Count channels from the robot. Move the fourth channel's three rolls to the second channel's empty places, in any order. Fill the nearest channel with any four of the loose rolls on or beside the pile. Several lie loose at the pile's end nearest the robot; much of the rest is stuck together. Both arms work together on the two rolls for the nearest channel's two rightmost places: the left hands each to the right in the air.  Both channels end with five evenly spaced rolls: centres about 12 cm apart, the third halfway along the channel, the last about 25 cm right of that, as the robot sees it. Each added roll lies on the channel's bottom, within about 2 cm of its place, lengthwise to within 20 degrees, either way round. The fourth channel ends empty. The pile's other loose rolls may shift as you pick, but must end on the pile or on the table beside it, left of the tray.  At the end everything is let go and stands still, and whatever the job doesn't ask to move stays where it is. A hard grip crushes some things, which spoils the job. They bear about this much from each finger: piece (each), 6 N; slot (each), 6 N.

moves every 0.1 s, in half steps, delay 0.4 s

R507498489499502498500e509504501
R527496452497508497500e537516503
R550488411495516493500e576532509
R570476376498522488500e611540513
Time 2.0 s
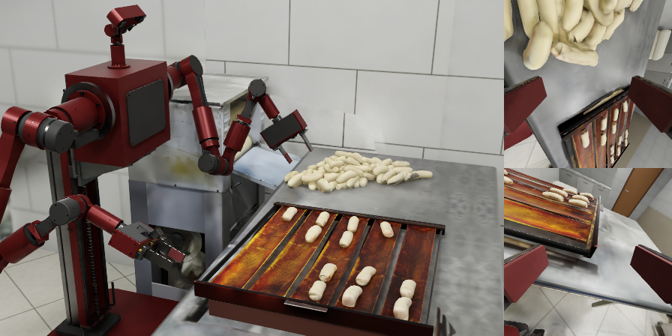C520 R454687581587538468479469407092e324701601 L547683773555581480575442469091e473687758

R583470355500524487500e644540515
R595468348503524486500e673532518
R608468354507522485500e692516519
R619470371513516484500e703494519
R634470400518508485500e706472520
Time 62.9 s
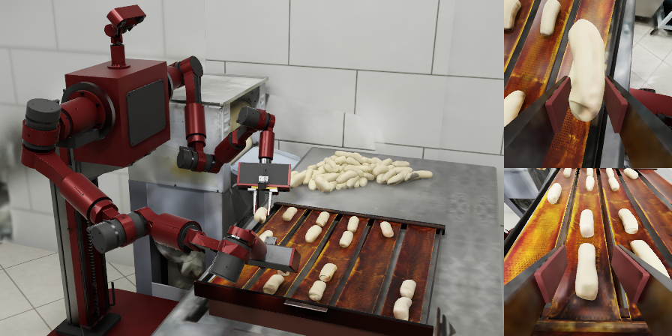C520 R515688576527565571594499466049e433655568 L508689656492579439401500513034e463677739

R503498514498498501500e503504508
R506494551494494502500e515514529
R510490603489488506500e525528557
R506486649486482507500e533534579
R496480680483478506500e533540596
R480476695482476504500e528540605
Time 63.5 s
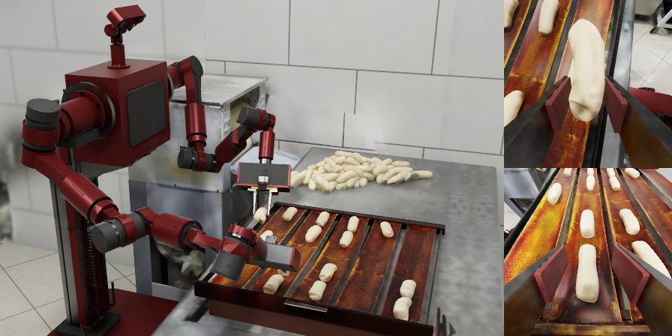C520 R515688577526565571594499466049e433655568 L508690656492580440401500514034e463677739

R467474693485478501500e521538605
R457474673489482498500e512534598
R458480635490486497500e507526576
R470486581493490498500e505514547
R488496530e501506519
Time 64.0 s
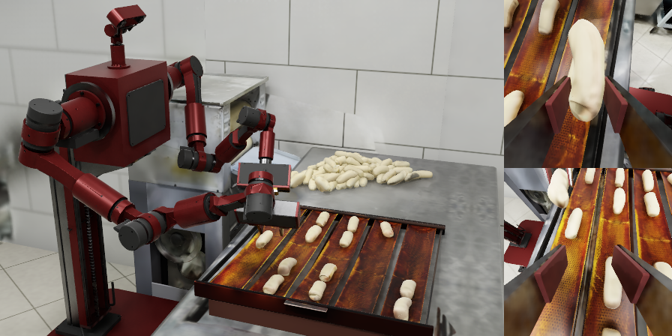C520 R513682621511576564598501482049e441665591 L508690656492580440401500514034e463677739

R498500505
hold
hold
hold
R502520512e492512507
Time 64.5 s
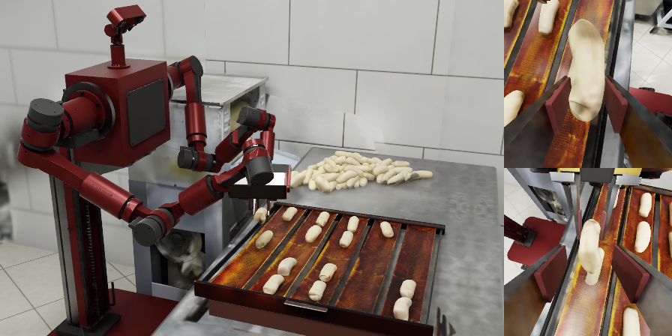C520 R506678645506580560600499492049e443669606 L508690656492580440401500514034e464677739

R504554535e482530521
R504562539e480534527
R499534522e490518514
R500508506
hold
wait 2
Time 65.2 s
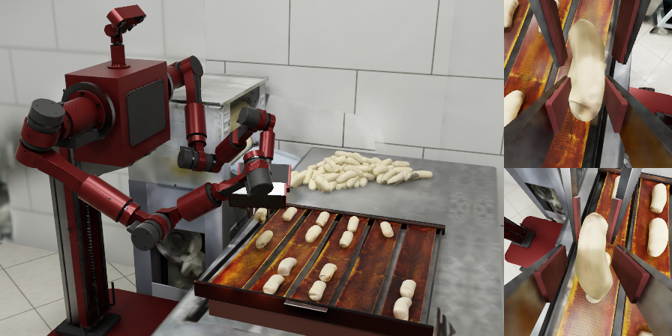C520 R506687650505580560600500491049e440674609 L508690656492580440401500514034e464677739

hold
R502500499500500500484
R504500499500500500484
R504500499500500500494
hold
hold
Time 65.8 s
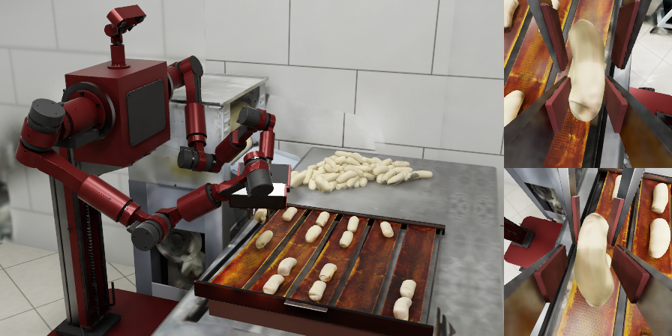C520 R506688651505580560600500491044e440674609 L508690656491580440401500514034e464677739

hold
R500500500500500500507
L500498500500500500507
L501496502500500500507
L499484504
L500472506
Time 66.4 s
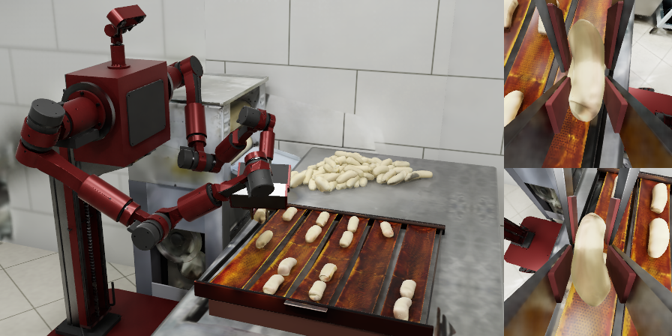C520 R507688651505580560600500491036e440674609 L508690656491580440401499514034e464677739

L502452512
L504438516
L503460508
L501488502
hold
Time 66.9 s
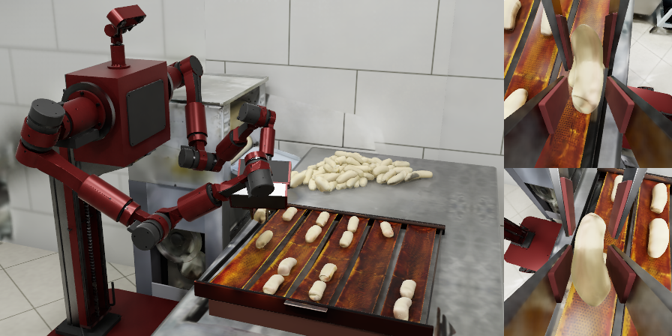C520 R507688651505580560600500491036e440674609 L508686658491580441401500514040e465676738

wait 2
R501498491499502498500e498502501
R504498464499504496500e497504503
R504498430500508494500e493508505
R496504403500514494500e489512504
R485514388501518497500e486514503
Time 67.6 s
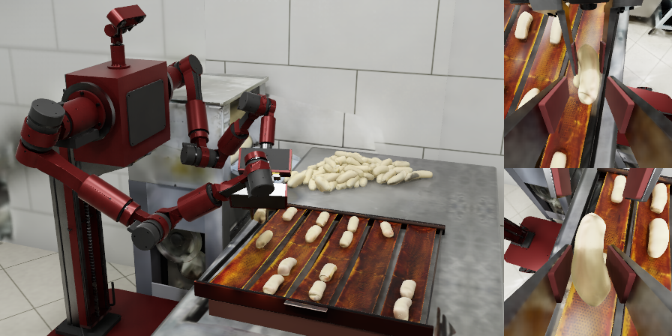C520 R507688651505580560600500491036e440674609 L509679659492580440401500514040e467672736

R473524384503518503500e486512503
R463528394504516505500e488510502
R461528418507514506500e487510500
R472520453504510505500e491508499
R489508483e496504499
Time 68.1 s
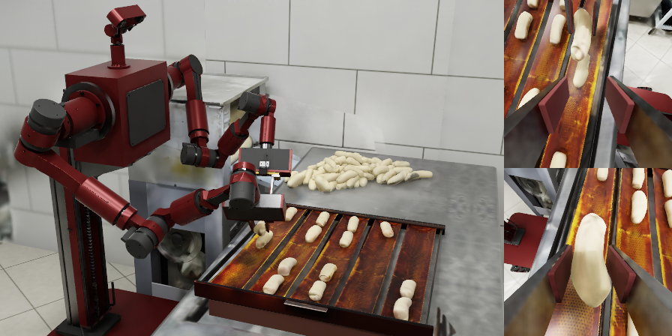C520 R507688631515580559598495482036e438676610 L509679659492580440401500514040e467672736

hold
hold
hold
hold
R498514501e494508502
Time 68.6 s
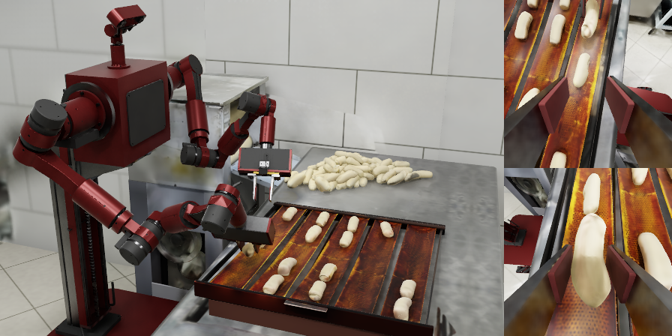C520 R500694613518579559596499472036e435678610 L509679659492580440401500514040e467672736

R497542503504500499500e482520504
R497548503e480522503
R496526501e490510502
R500504500
hold
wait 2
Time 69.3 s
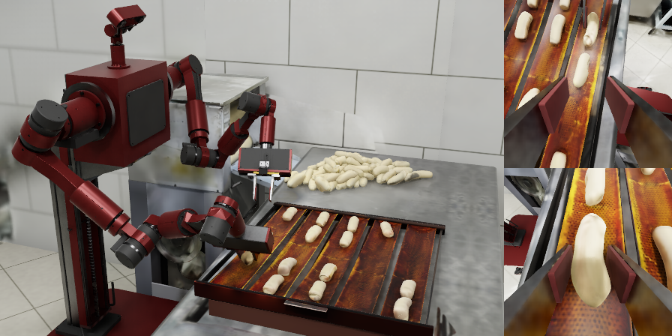C520 R499701614518577561596500472036e432681611 L509679659492580440401500514040e467672736

hold
R500500500500498500514
R500496500500498500513
R500482500
R500472500
R500456500
R500446500
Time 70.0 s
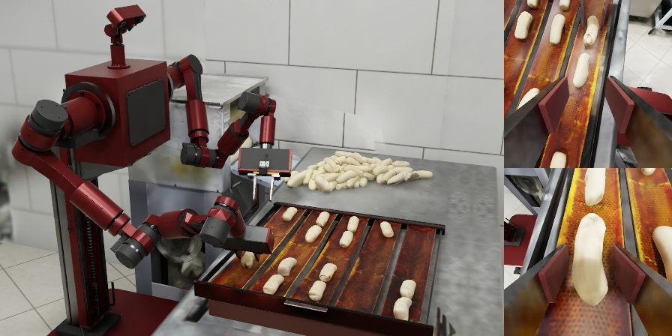C520 R499701614518577561596499473045e432681611 L509679659492580440401500514040e467672736

R502466499
R500492500
hold
hold
hold
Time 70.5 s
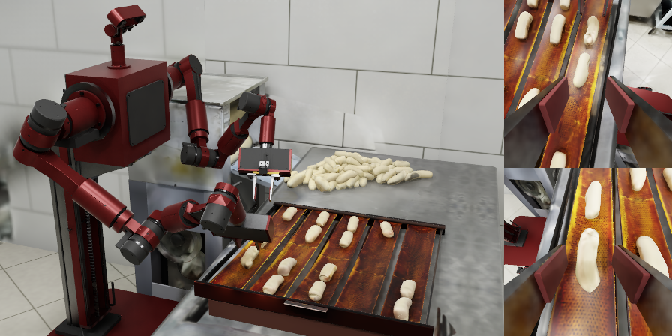C520 R500691613518578560596498473049e436677610 L509679659492580440401500514040e467672736

hold
L503502501500496500500e496502501
L513506506500490500500e494504500
L528512513503482503500e494504500
L542518521506470504500e492506501
L552526530508462504500e488510502
L560532542508454504500e484512504
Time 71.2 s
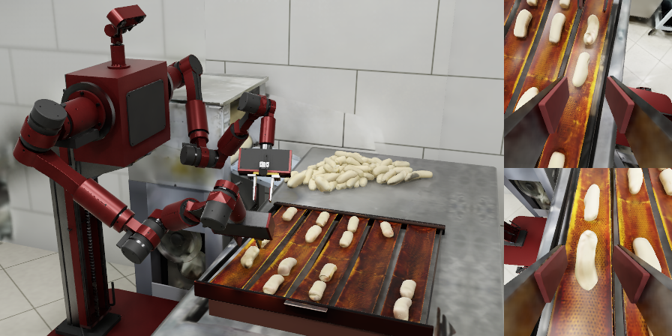C520 R500690613519578560596498473049e436677610 L509679660492580441401500512040e466673736

L569534554508448504500e482512502
L573538567510442503500e480512503
L574540579511436502500e480512503
L573540595511434502500e478514504
L570540609511430500500e475514503
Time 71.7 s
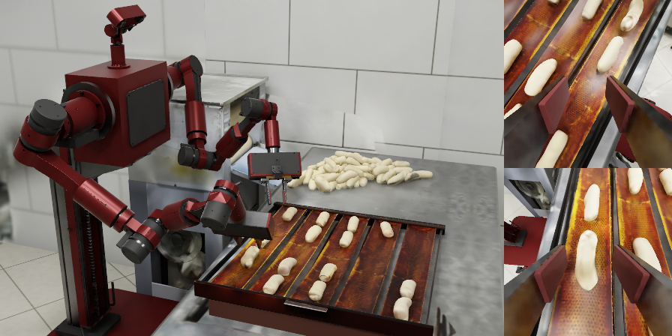C520 R500690613518578560596498473049e436677610 L522686668509584446402496479040e463675737

L563538620512428498500e474514503
L554536629511428496500e474514503
L545530639512428493500e474514503
L532524644514428491500e474512503
L521516646515430488500e474512503
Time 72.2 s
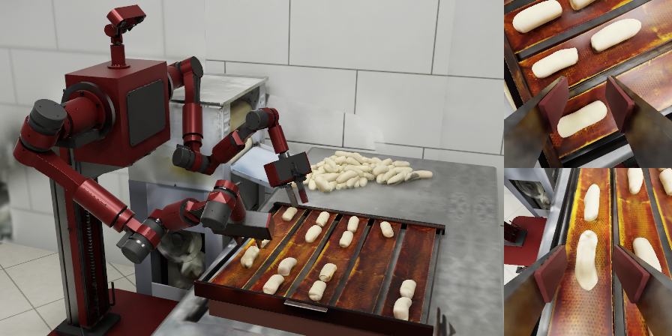C520 R500690613518578560596498473049e436677610 L542696692535588469433500425040e458678738

L511508645517434487500e474510503
L501500642518438485500e475510503
L491494633517444483500e474510503
L483488623518448480500e474510503
L479482612518454480500e476508505
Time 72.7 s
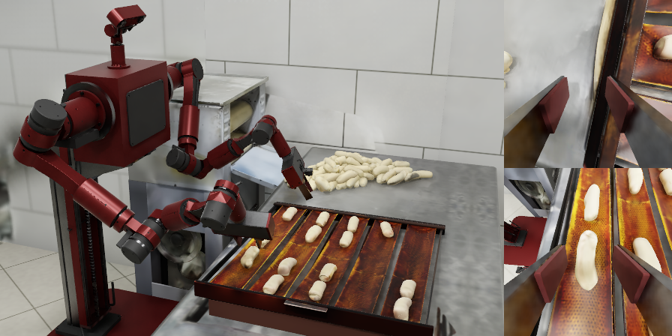C520 R500690613518578560596498473049e436677610 L551702726549587504488512401040e451681739

L477480600517460483500e480508503
L476478586515466484500e482506502
L477478570514472486500e484504502
L481482554513478489500e488504502
L486486537509486490500e490504502
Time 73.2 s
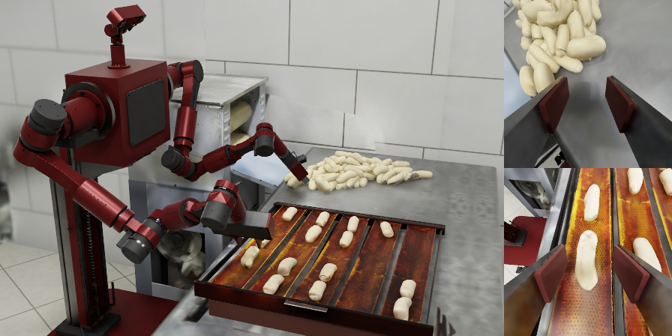C520 R500690613518578560596498473049e436677610 L548700763549573547545525414040e445684739

L490490521504492494500e492502501
L496496508e497500499
hold
hold
hold
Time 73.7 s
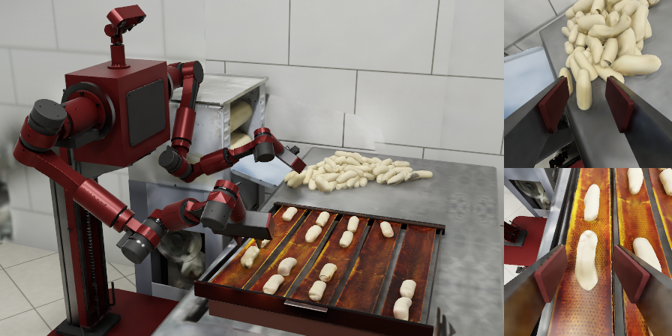C520 R500690613518578560596498473049e436677610 L543695777545562564564527428040e441685740

hold
L498534513e489516517
L497600537e472544545
L491616546e468548552
L491562527e482524528
L498512507
L500500500
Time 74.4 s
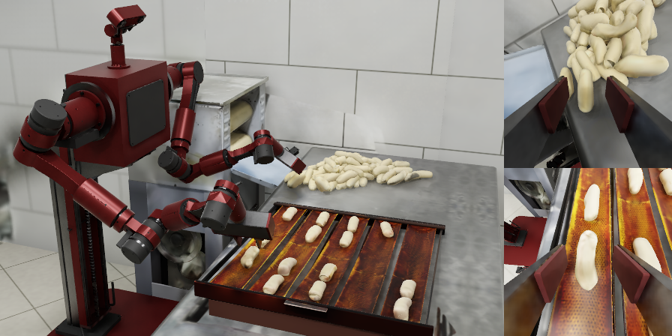C520 R500690613518578560596498473049e436677610 L543700780545562564565526429040e440686741

hold
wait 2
L501500497500498500487
L503500497500498500486
L503500497500500500495
hold
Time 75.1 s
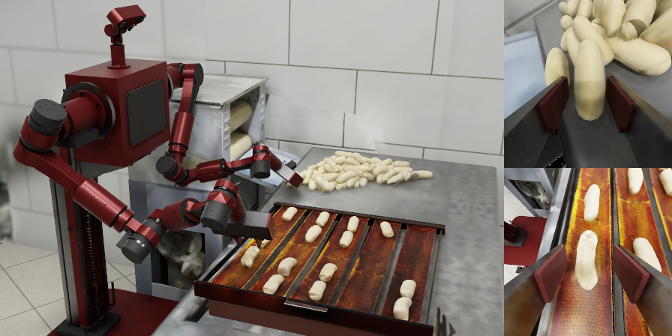C520 R500690613518578560596498473049e436677610 L542712785544562565565527429040e436692748

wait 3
L502470489
L503440478
L504428471
L503428473
L501458485
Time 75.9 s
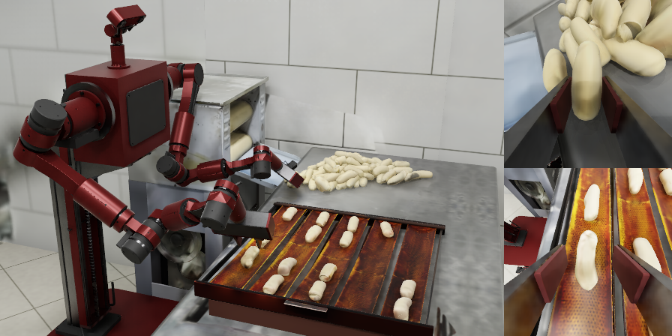C520 R500690613518578560596498473049e436677610 L542712784545562565565527429029e437691747

L501488496e510502503
Le507506508
hold
hold
hold
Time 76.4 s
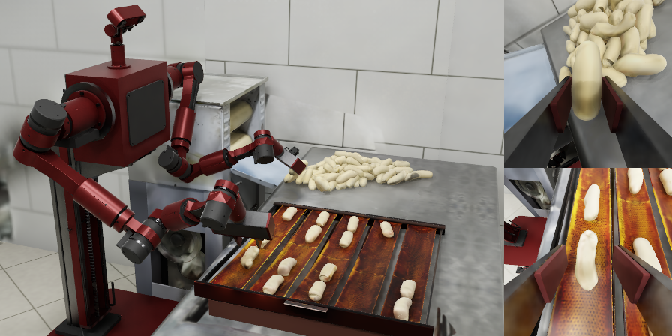C520 R500690613518578560596498473049e436677610 L543697778545562564565526429029e441685740

L502500495e503500501
L508504486498506501500e505500502
L518508474494512502500e508502504
L526510461491518505500e514502503
L532510448489524506500e519502506
L537510433487528505500e520504508
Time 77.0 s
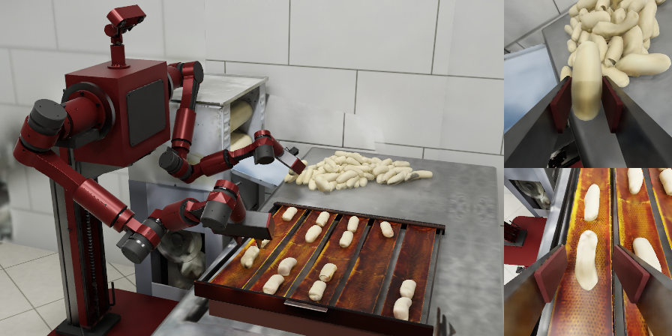C520 R500690613518578560596498473049e436677610 L543697778545562564565527429029e442686742

L541510421485534506500e524504508
L543510408485540506500e527504509
L541506396485544506500e529504511
L536502383486548507500e532502512
L529496374485552506500e535502513
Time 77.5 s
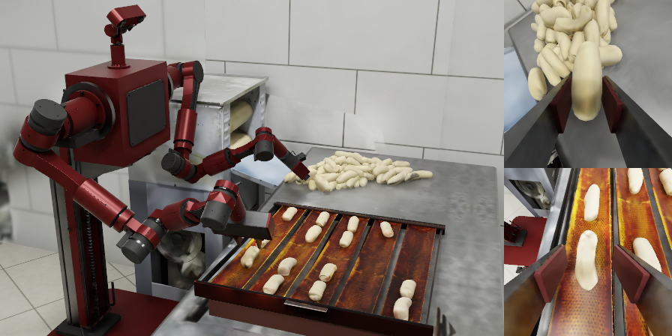C520 R500690613518578560596498473049e436677610 L550700767552569550550523417029e445687743

L519492367487556505500e533504515
L507488361489560504500e535502515
L494484357490562502500e535502515
L481482360492564501500e535500515
L467482363492564501500e538498516
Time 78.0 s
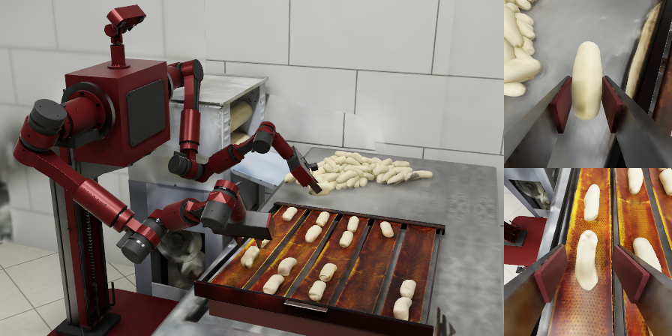C520 R500690613518578560596498473049e436677610 L560701733562578510503510401029e453688746

L454480368492564501500e538498516
L443480378494564500500e537496514
L432480389496564499500e535496515
L422482403497562497500e533496515
L418484415495558498500e531496516
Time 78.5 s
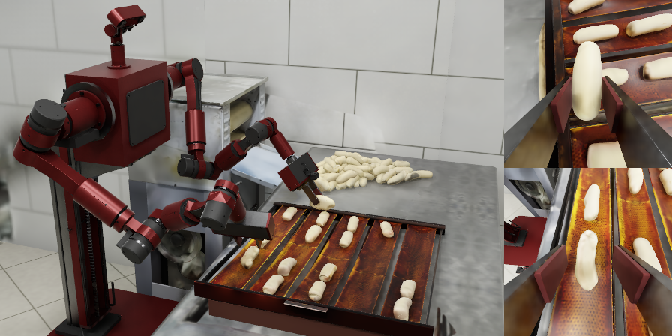C520 R500690613518578560596498473049e436677610 L555697696554578468447501415029e462688750

L414488427496556499500e531494514
L414490440497552499500e530492512
L416490452497548499500e528494511
L422494462498542501500e523494511
L430494472498536501500e521494510
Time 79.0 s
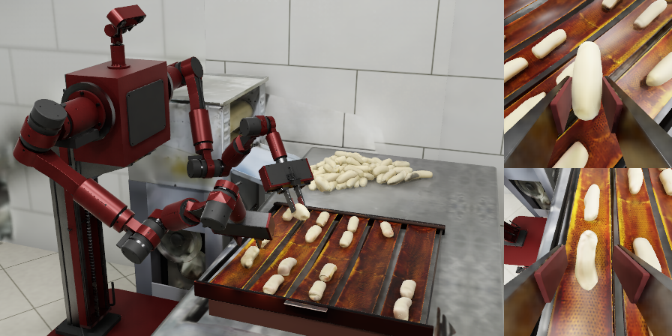C520 R500690613518578560596498473049e436677610 L537692671530575441411500454029e470687754

L440496482497530499500e516496509
L453498487498524501500e514498508
L468498493500518500500e510496505
L482498496500510500500e507498502
L493500498e501500502
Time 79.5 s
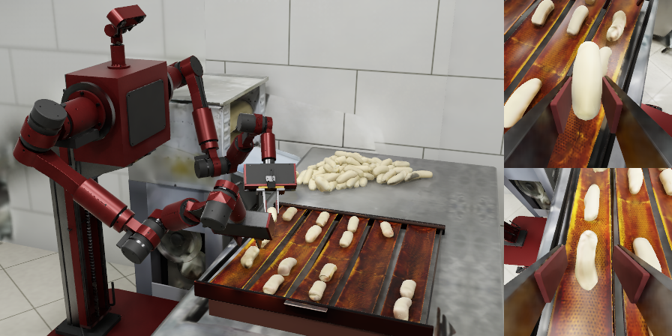C520 R500690613518578560596498473049e436677610 L516690658503573432400499495029e477686756

hold
hold
hold
hold
R521478563501490502500e519482529
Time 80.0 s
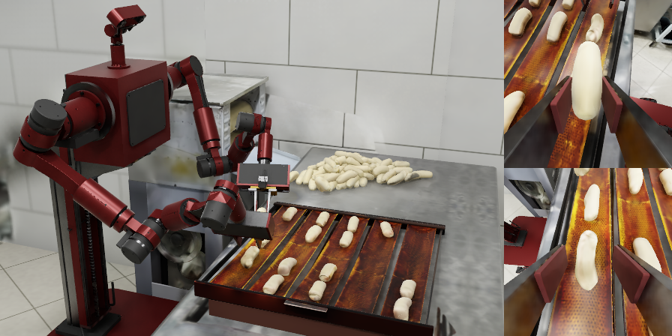C520 R500690613518578560596498473049e437676611 L508689656494573431400499508029e479685757

R548438678500470500500e550452584
R545426703497466499500e551444598
R518460608497482499500e524470553
R502490523
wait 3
R502518512e495510508
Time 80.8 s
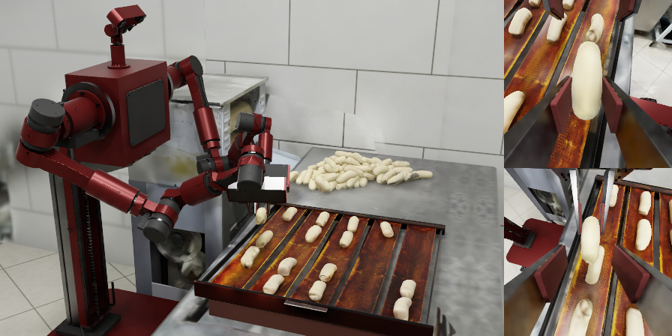C520 R506680644507578562600499490049e444669625 L508689656494573431400499508029e479685757

R507552536e482526526
R506560540e479530529
R500532523e487516517
R498506505
hold
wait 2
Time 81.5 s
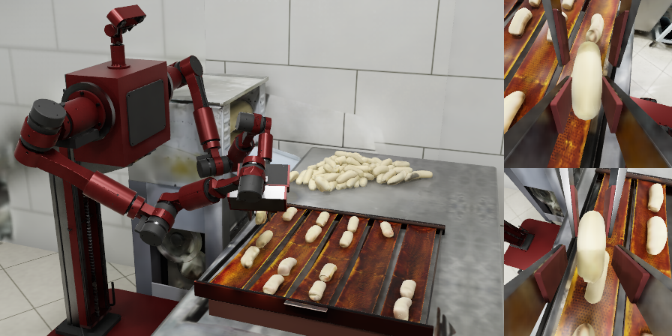C520 R507688649507578562599500490049e441672628 L508689656494573431400499508029e479685757

R503500501500500500476
R504500501500500500476
R504500499500500500492
hold
hold
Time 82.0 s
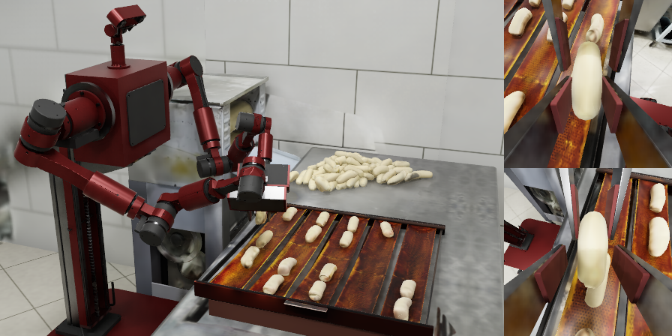C520 R507689650507578562600500490041e441673629 L508689656494573431400499508029e479685757

hold
L501498502500500500540
L501496502500500500540
L499484504500500500540
L501472508500500500523
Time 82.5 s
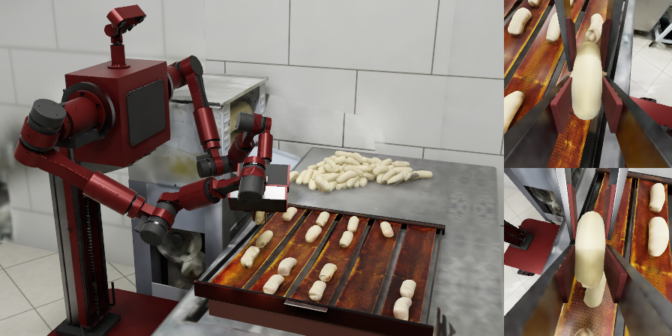C520 R507689650506578562600500490028e441673629 L508689656494573432400499508029e479685757

L500454513500500500506
L502438516
L502460510
L501488504
hold
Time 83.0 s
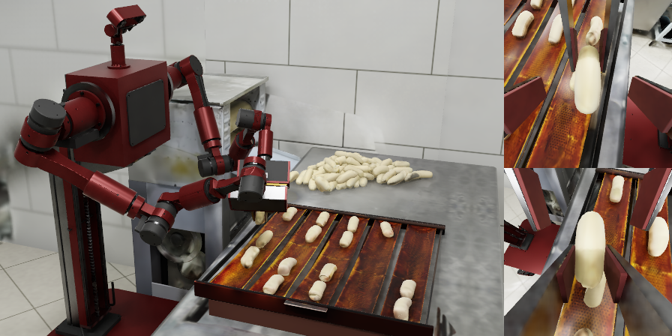C520 R507689650506578562600500490028e441673629 L508687657494573432400500509092e480684757

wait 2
R502500489e501498497
R506498457497504497500e505494490
R508496416494508496500e509488478
R503494380492510496500e512480468
R494494355492512496500e515476460
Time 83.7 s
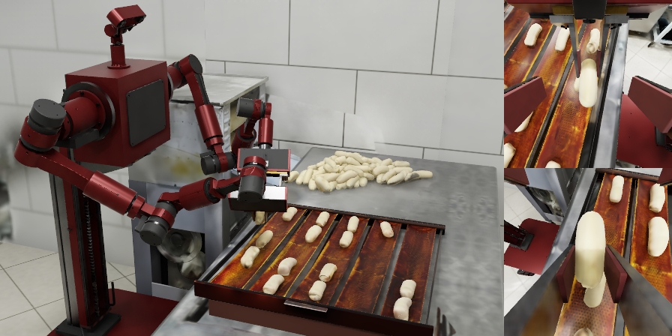C520 R507689650506578562600500490028e441673629 L508678659494573432400500509092e482680755

R481496345493514498500e513474455
R464498345496514499500e512472451
R451498354499512503500e512470451
R442502372504512505500e510470452
R441502396506510504500e507472455
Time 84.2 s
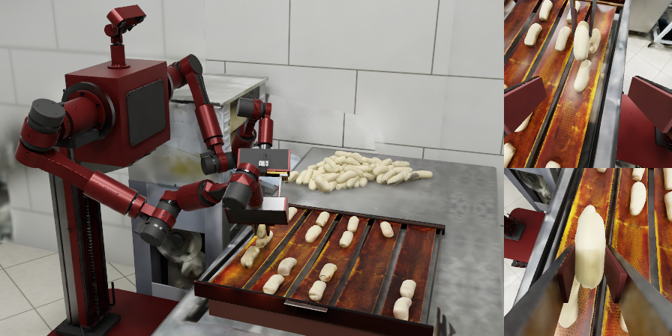C520 R508688626513581557599495484028e444668622 L508678659494573432400500509092e482680755

R445502420508508504500e505476462
R456502444508506504500e504482471
R472502470505502502500e502490482
R490500489e500496494
hold
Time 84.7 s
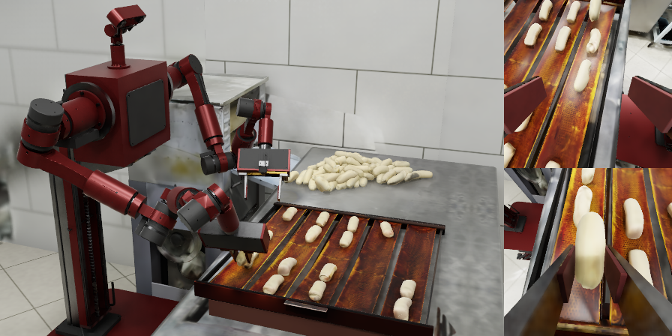C520 R494689587518581556596497473027e447661609 L508678659494573432400500509092e482680755

hold
hold
hold
R499514503e496508501
R499540503504500499500e490520502
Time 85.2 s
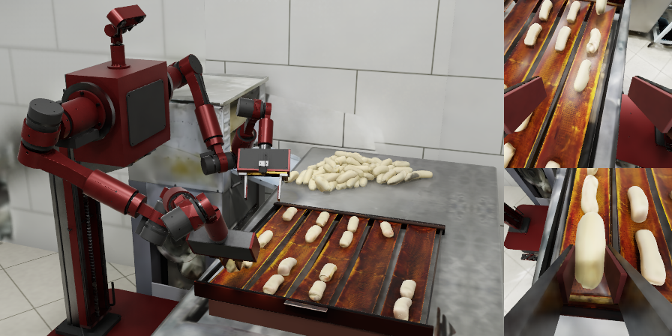C520 R489689581517580558596499472027e447659605 L508678659494573432400500509092e482680755

R497544503506500498500e487520500
R497524503e494510500
R498506501
hold
hold
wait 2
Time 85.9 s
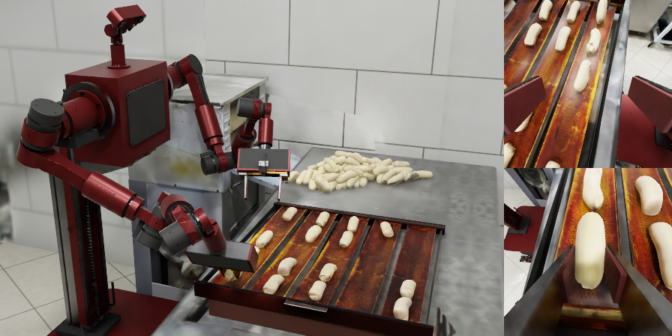C520 R488696582518578560596500472027e445662606 L508678659494573432400500509092e482680755

R500498500500500500540
R500496500500500500540
R500484500500500500520
R500472500
R502438499
R502452499e509482488 Le498502501
R502482499e505490496 Le498502501
